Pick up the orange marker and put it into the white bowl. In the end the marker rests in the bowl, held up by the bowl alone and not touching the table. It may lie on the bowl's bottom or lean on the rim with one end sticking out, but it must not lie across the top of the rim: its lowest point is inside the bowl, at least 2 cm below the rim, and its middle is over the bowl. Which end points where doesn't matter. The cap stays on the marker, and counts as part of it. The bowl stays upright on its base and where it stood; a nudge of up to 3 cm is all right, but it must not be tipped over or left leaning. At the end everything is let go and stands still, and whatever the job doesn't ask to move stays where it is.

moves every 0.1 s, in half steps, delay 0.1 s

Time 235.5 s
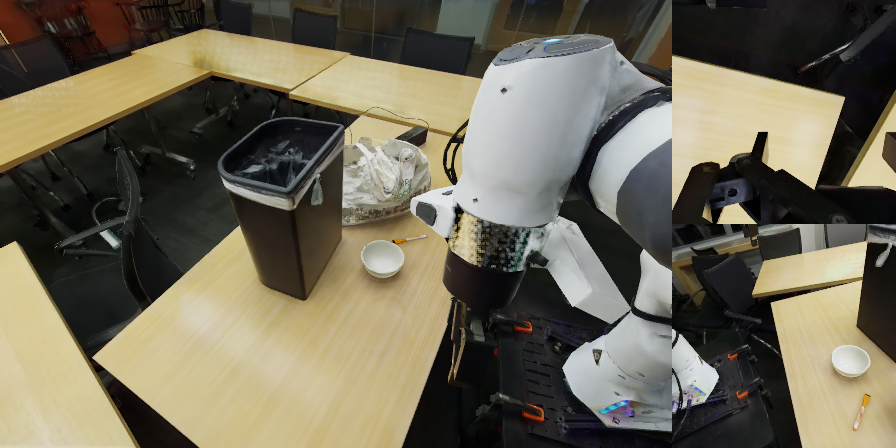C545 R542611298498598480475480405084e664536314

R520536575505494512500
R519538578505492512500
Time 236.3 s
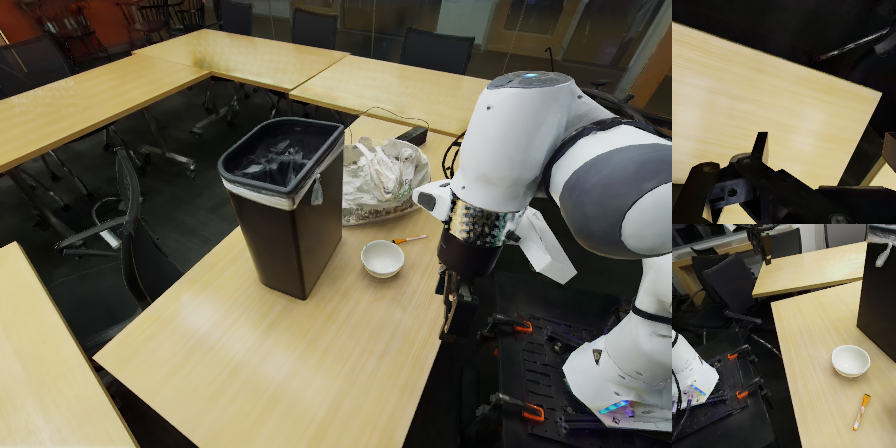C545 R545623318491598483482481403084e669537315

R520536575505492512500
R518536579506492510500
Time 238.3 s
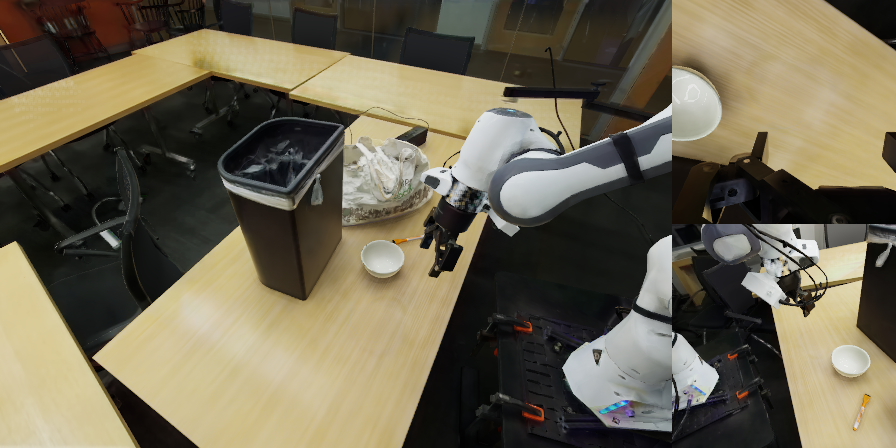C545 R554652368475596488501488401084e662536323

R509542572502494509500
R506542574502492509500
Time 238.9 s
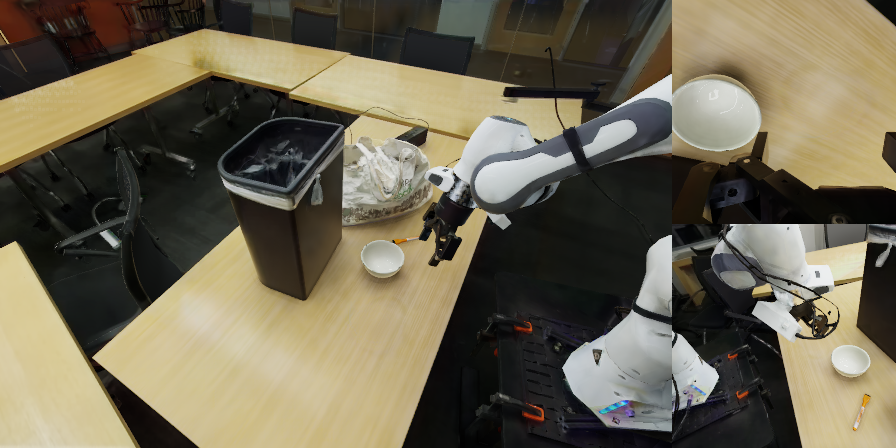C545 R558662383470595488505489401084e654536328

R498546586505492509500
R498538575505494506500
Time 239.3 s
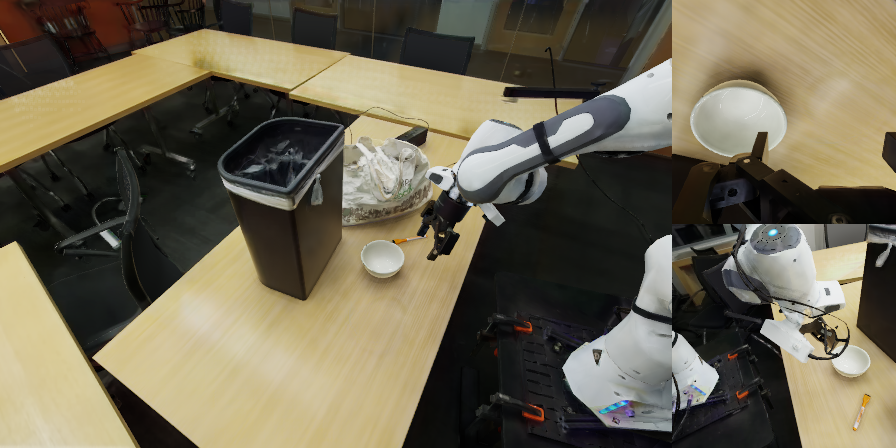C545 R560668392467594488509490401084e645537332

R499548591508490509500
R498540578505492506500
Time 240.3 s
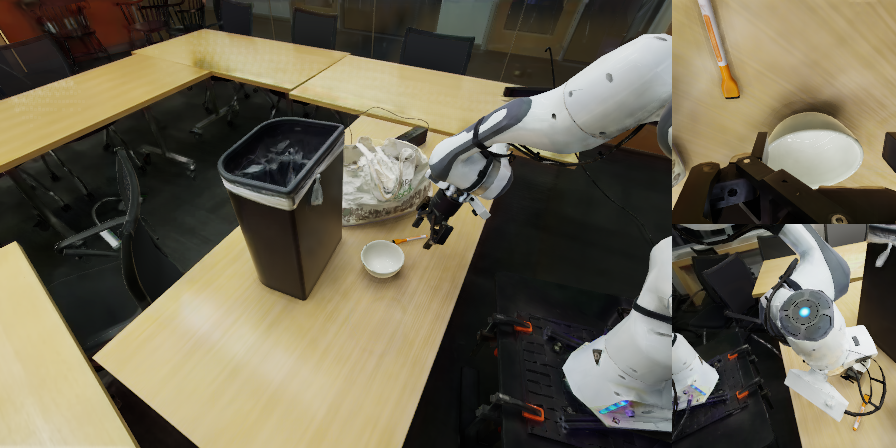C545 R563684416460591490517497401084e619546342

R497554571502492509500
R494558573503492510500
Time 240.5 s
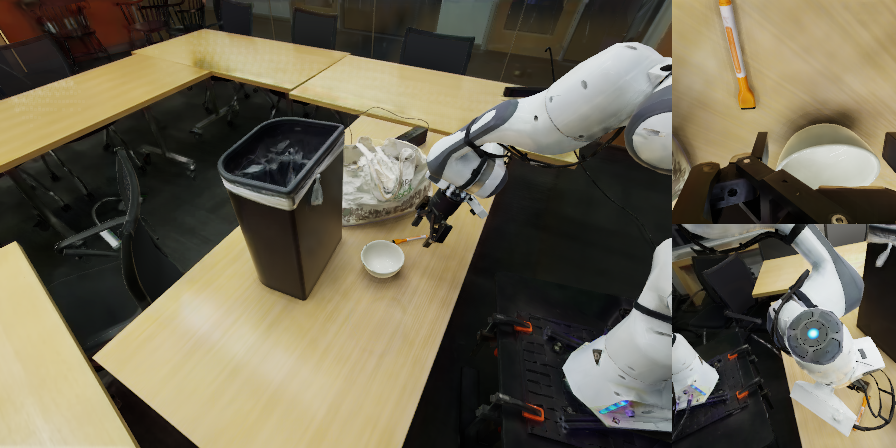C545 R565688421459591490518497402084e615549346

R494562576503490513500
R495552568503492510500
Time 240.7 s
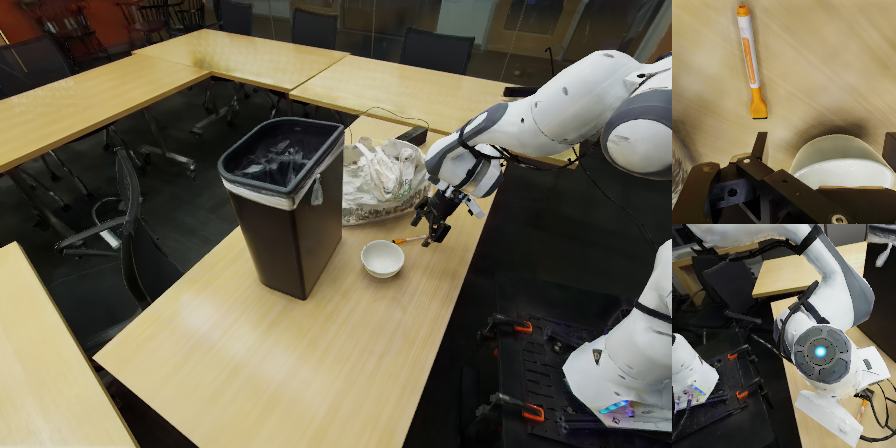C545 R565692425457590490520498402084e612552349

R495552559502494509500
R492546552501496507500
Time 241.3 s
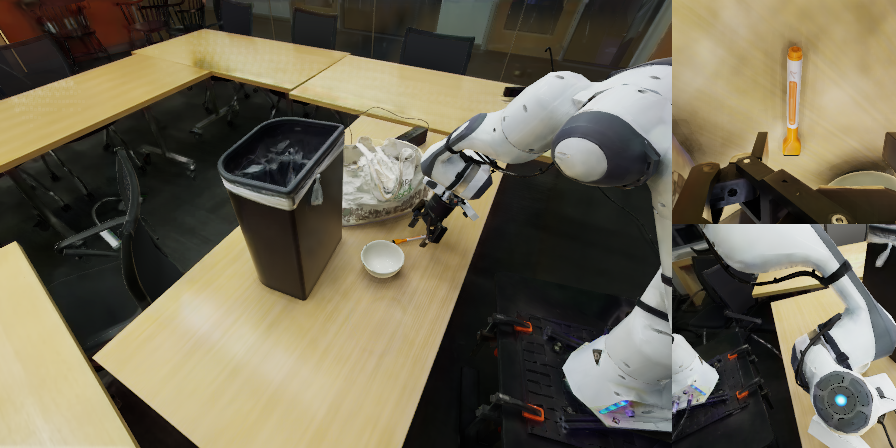C545 R566702433457589489522499403084e606561357

R489518528501498507500
R491514526501500507500
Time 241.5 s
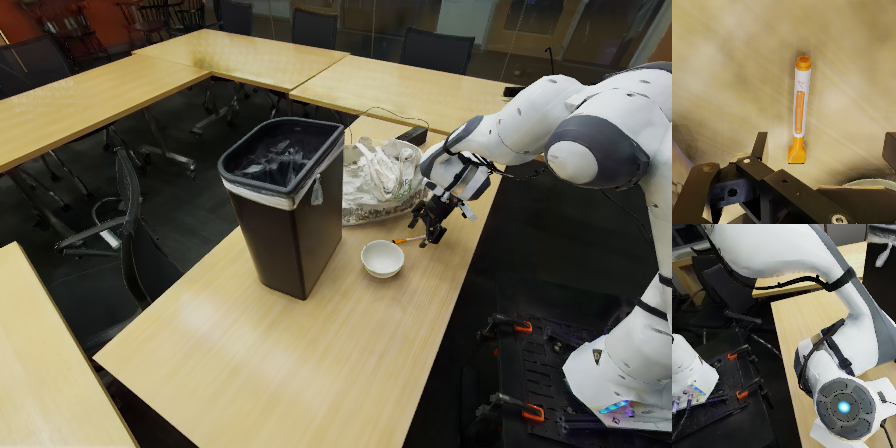C545 R566704434457589489523499403084e605562359

R490514525501500507500
R491514523500500506500
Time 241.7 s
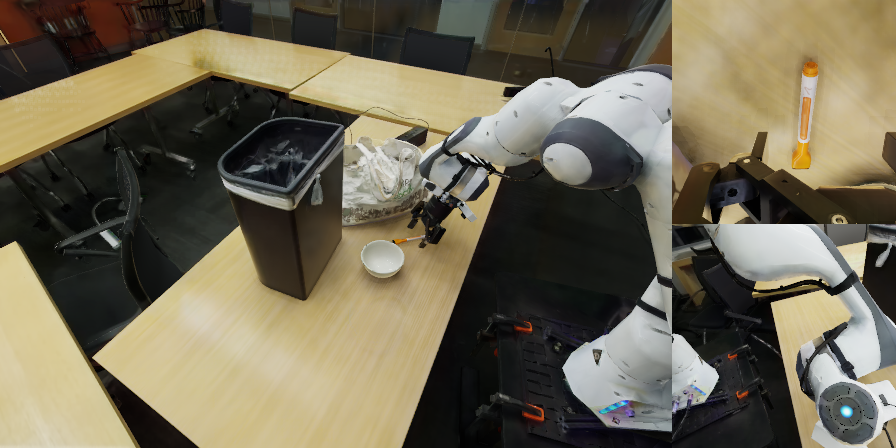C545 R566705435456589489522499403084e605564360

R490510522500498506500
R490504519501498507500
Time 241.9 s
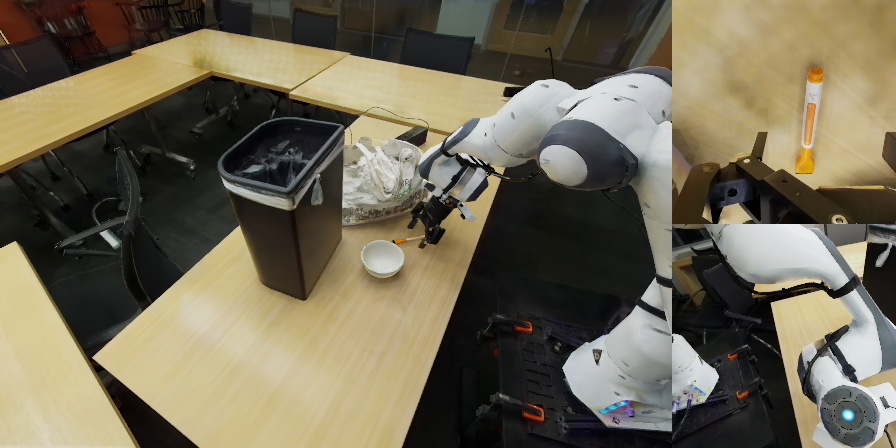C545 R566707436457589489522499403084e604564360

R490500516501500507500
R490498513501500507500
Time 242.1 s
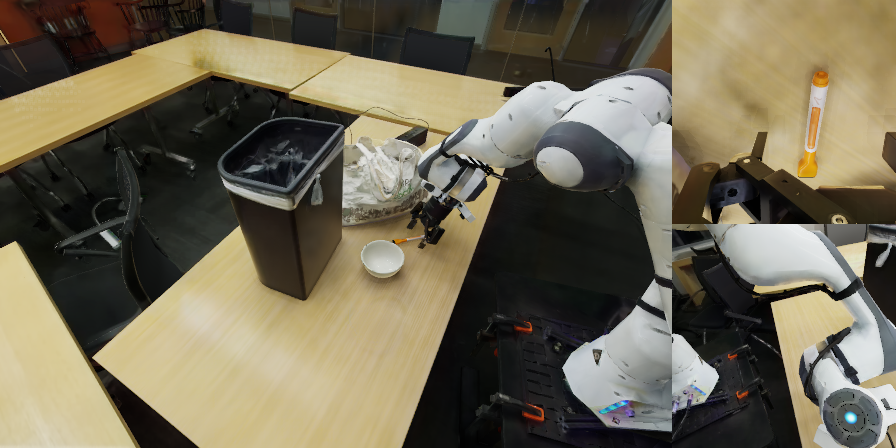C545 R566707436457590489523499403084e604565361

R489496512501500507500
R491496511501500507500
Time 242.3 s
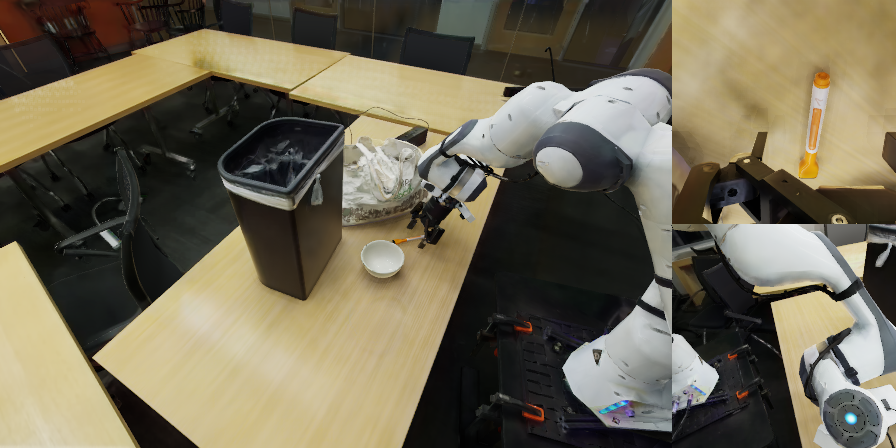C545 R566707436456589489522499403084e604565361

R493496511
R497498508
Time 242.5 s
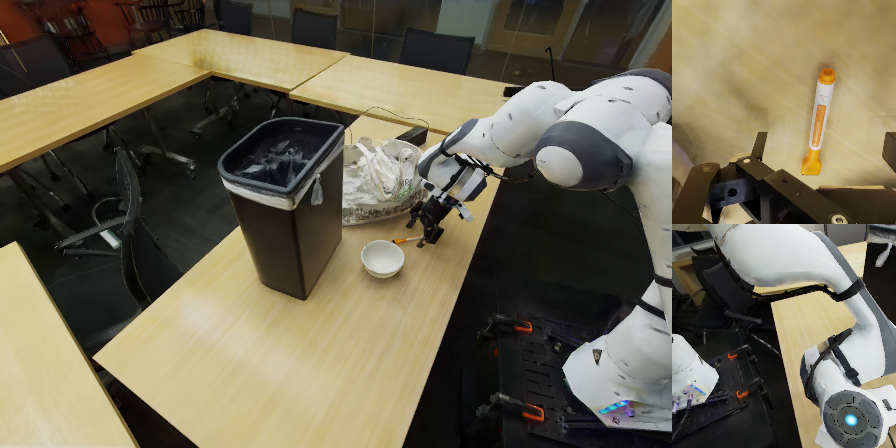C545 R565707437455589490522500403084e605565362

R498500504
hold
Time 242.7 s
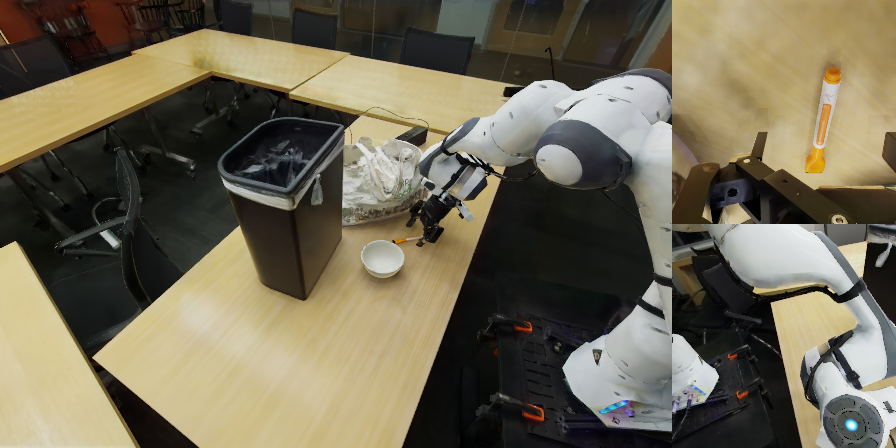C545 R565706438454588490522500403084e605565362

hold
hold
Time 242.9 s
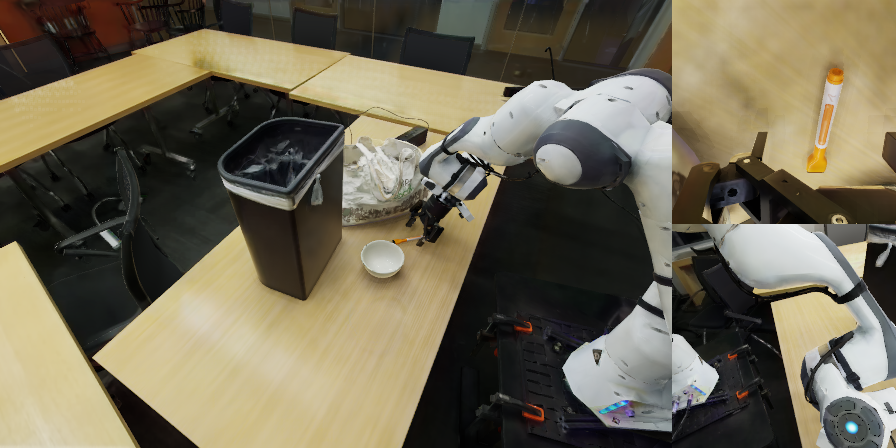C545 R565707438454588489522500403084e605566362

hold
hold
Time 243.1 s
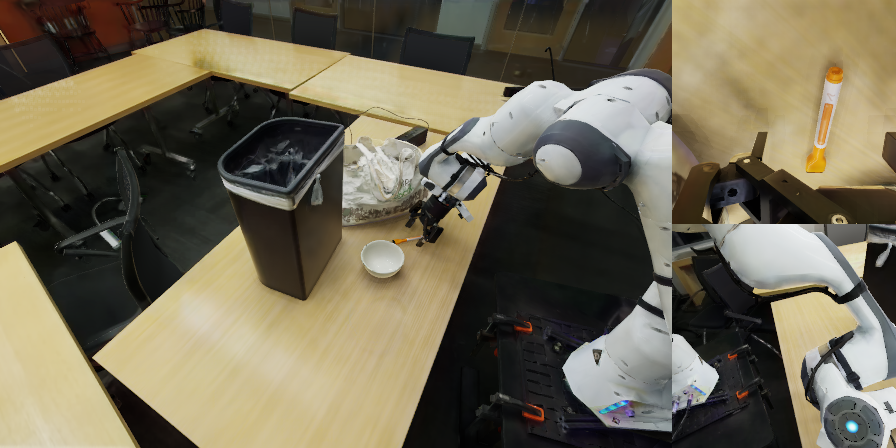C545 R565707438454588489523500403084e605566362

hold
R504502502
R505502503502498499500
R505502503
R505502503
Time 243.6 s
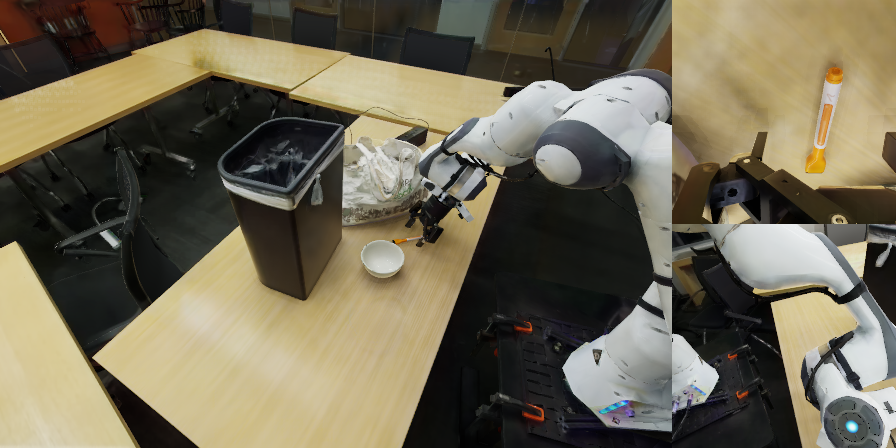C545 R565707438454588489523500403084e605566362

R505502503
R505502503
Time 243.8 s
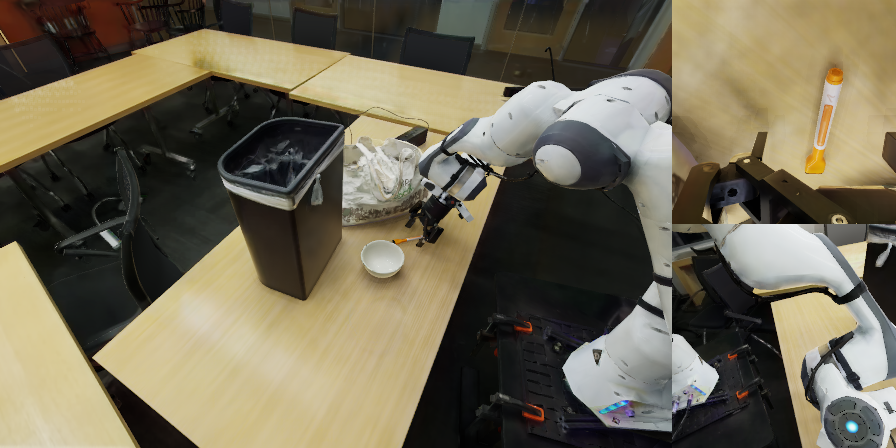C545 R565707438454588489523500403084e605566362

R505500503
R505500503
R505500503499500498460
R504500502499500498460
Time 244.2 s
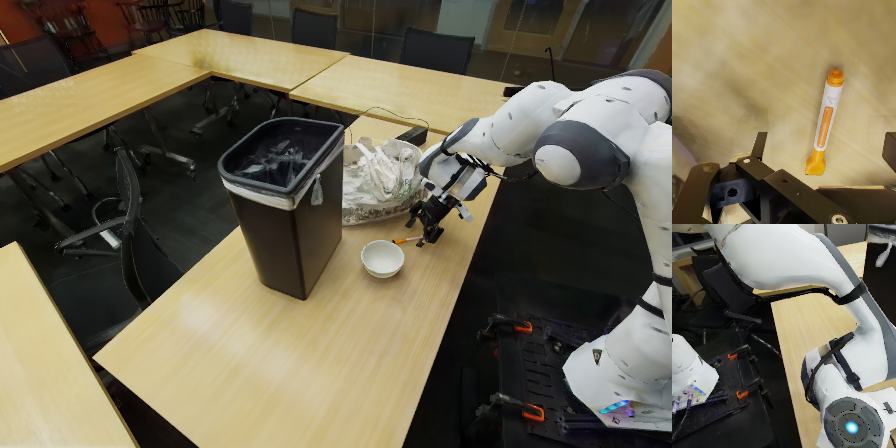C545 R565707438454588489523500403082e605566363

R503500500499500498460
R502500499499500498460
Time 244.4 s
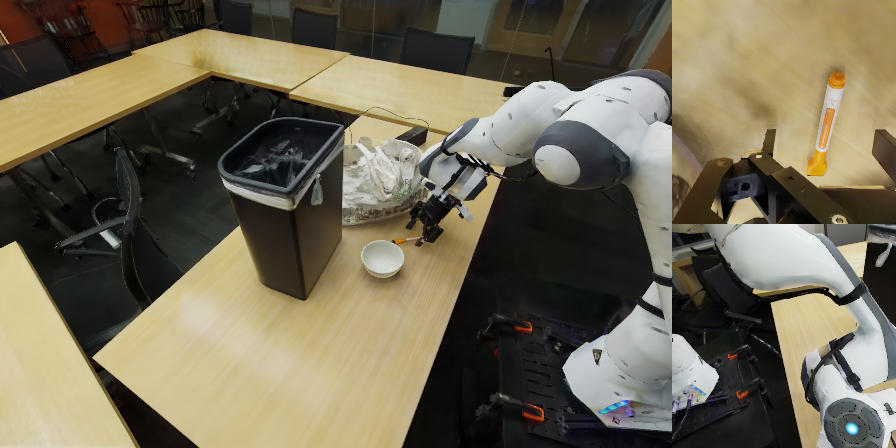C545 R566707438454588490523501403064e605566363

R500500497499500498460
R500500497499500498460
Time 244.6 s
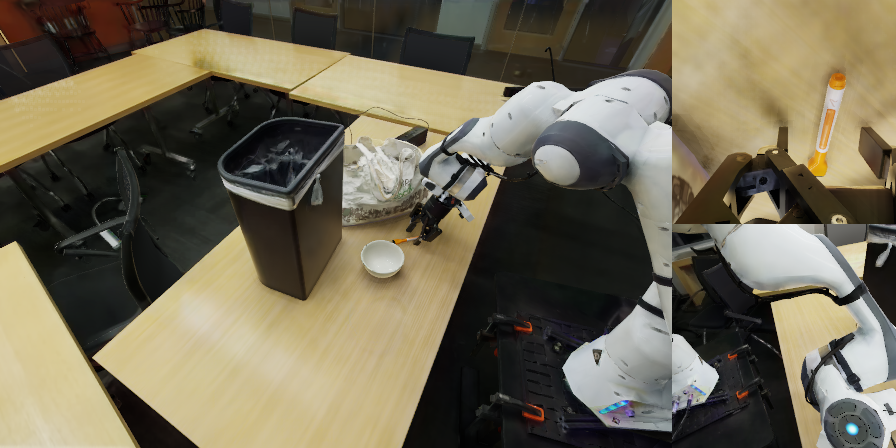C545 R566707438454588490523501403046e605566363

R500500497499500498460
R500500497499500498463
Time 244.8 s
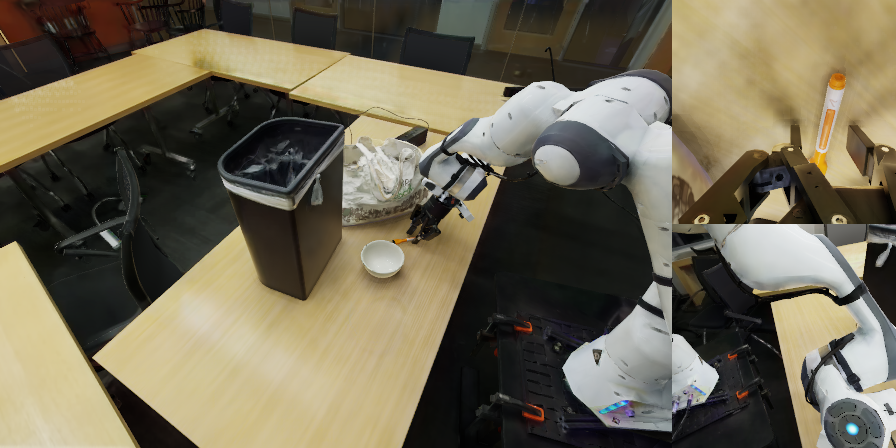C545 R566707438454588489523501403029e605566363

R499498498499500498472
R499498498500500500481
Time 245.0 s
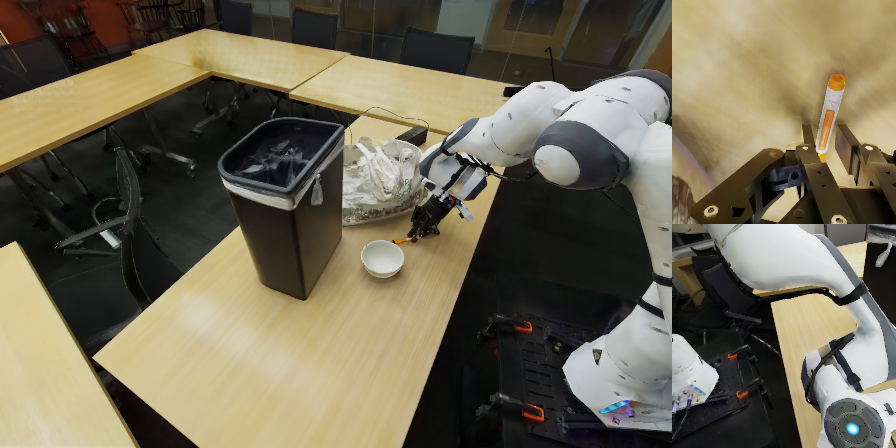C545 R566707438454588489524501403011e605566363

R499498498498500501490
R499498498498502501491
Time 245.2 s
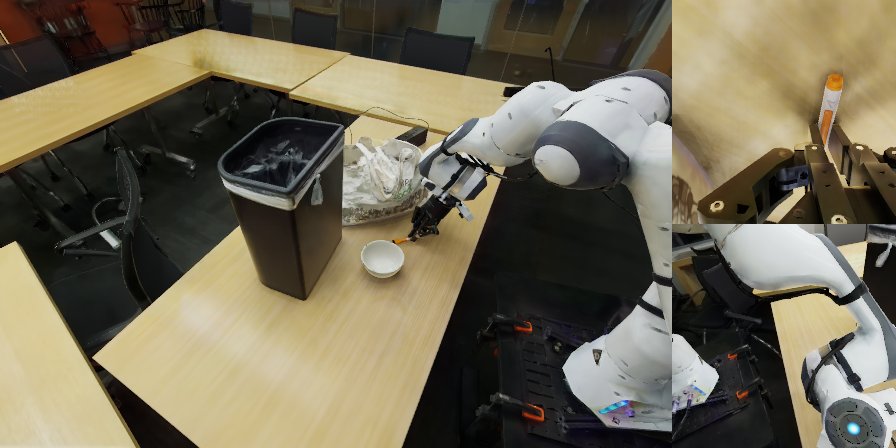C545 R566707438454588489524501403009e605566363

R499500498498502501491
R500500500500502500491
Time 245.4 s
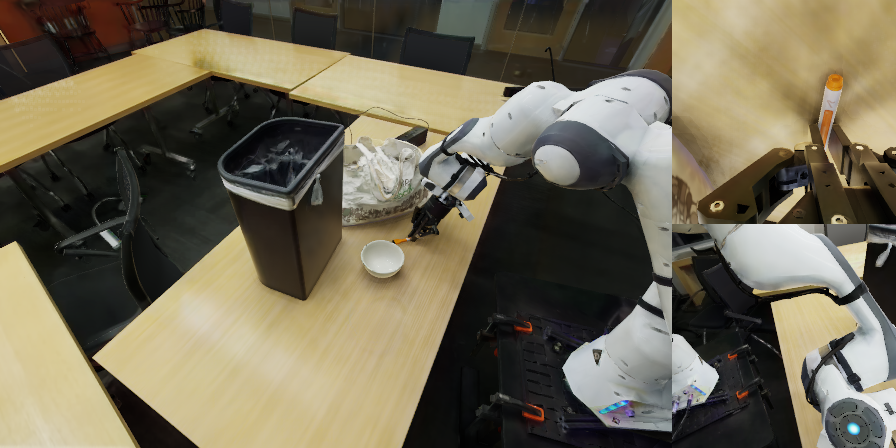C545 R566707438454588489524500403009e605566363

hold
hold
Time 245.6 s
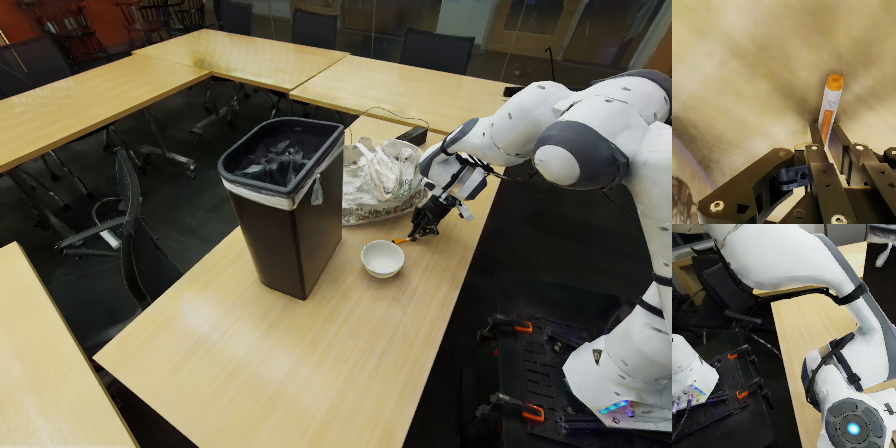C545 R566707438454588489523500403009e605566362

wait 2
R499472496
R499446490
R495410478
R489378465
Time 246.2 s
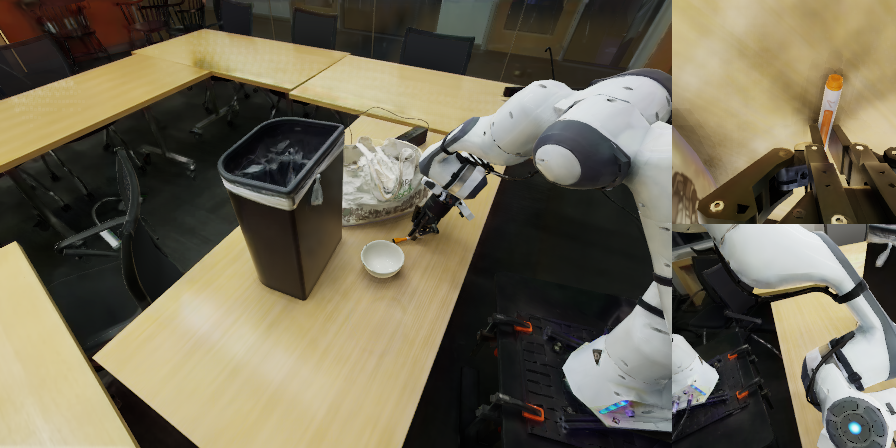C545 R566704439455589490523500403009e606564361

R477364443500498497491
R469362424500498494491
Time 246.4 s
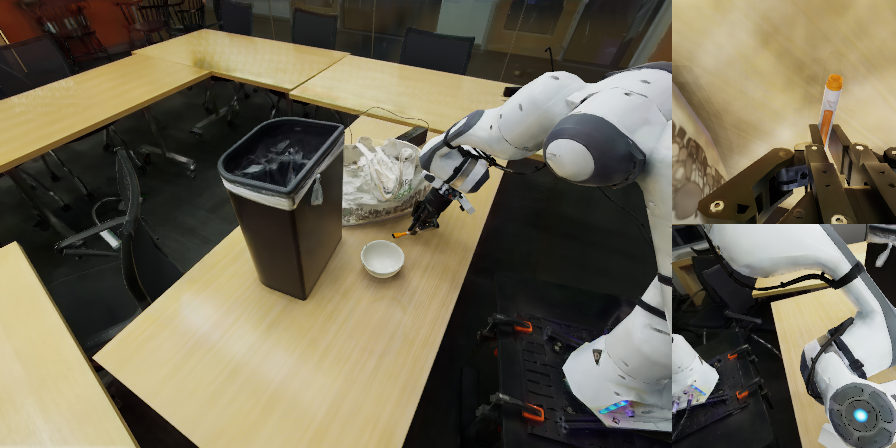C545 R564696438456589490523500403009e608559357

R461386412503500485491
R458412407506500476491
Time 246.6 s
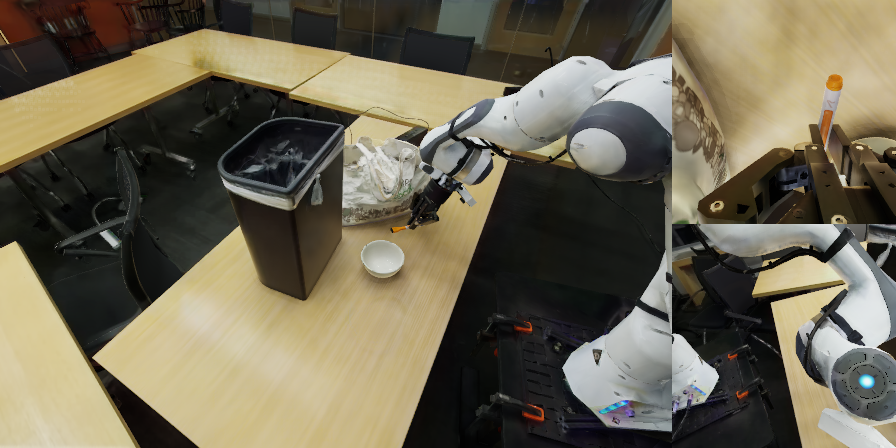C545 R561686434458590489524499403009e612554352

R469446424507502478491
R467468428509502471491
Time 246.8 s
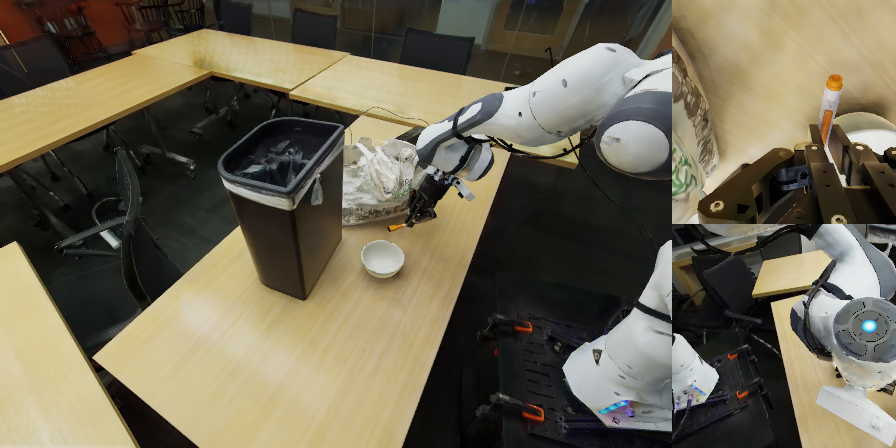C545 R556681428464593490524499403009e614550346

R468482432511502464491
R467490436512502461491
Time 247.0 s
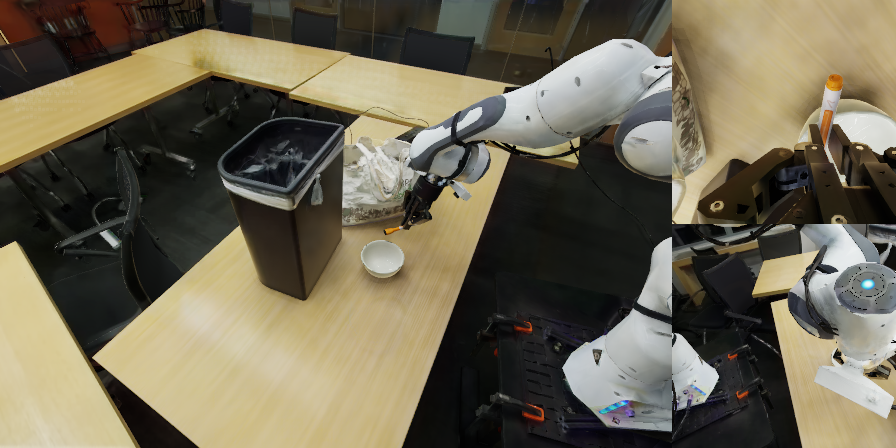C545 R554680423473596491523498403009e613548342

R461492442513500466491
R464494452512500471491
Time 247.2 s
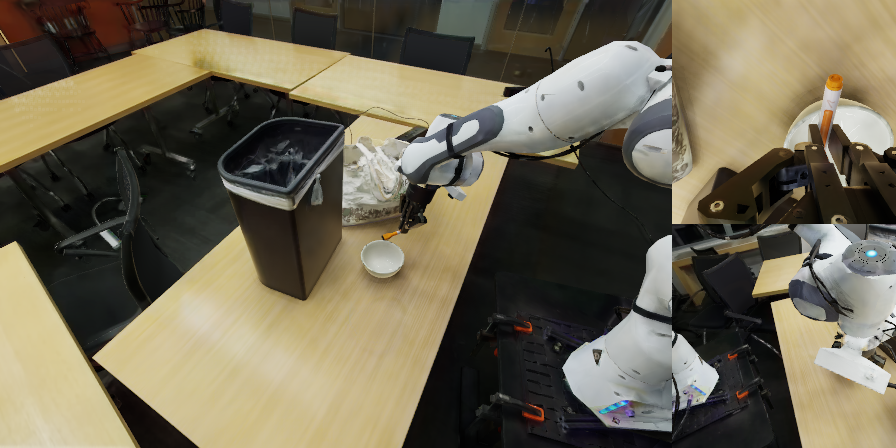C545 R551679418483598494523498403009e612548339

R479496473510500481491
R484496485510502484491
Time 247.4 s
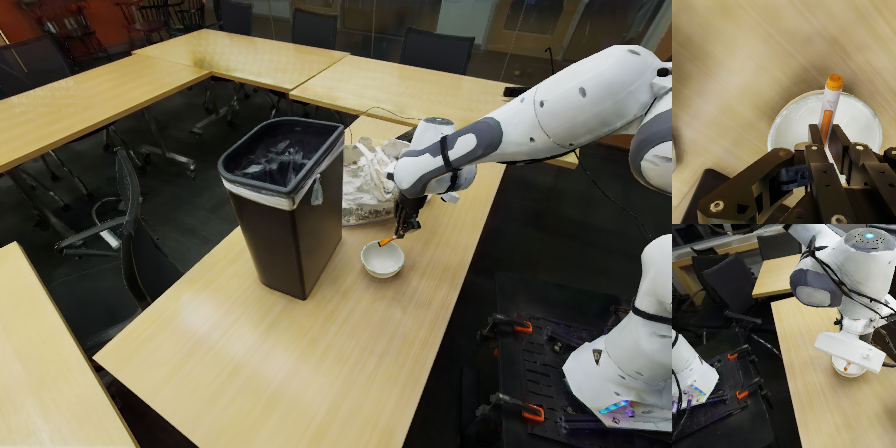C545 R548679414489599496523498403009e611548336

R488500492508500485491
R486500493507500484491
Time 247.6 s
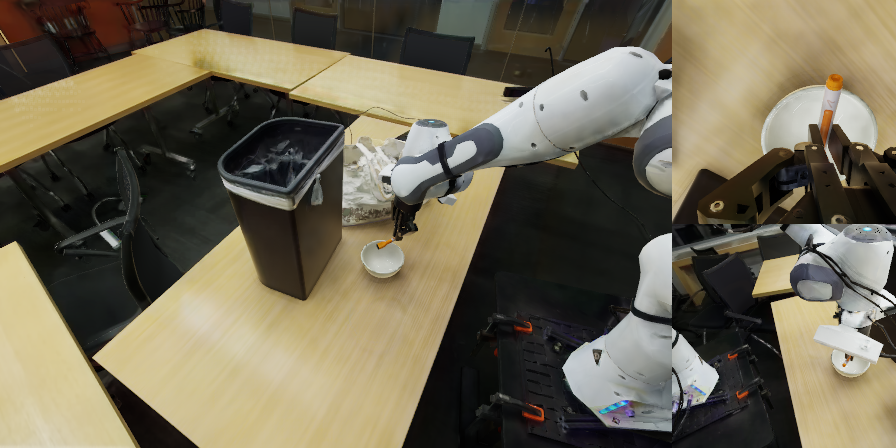C545 R547679413492600497523499403009e610548335

R484502490505500485491
R482502489504500486491
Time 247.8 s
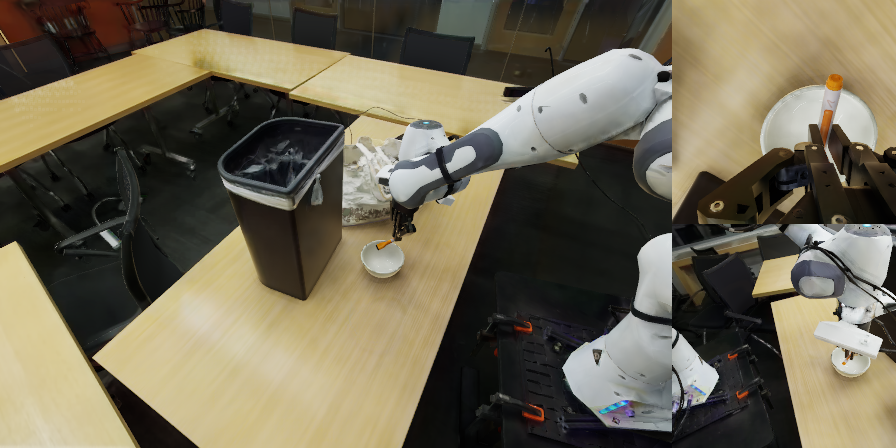C545 R546679412495600499522500403009e609548334

R482502489504498486491
R485502489504498486491
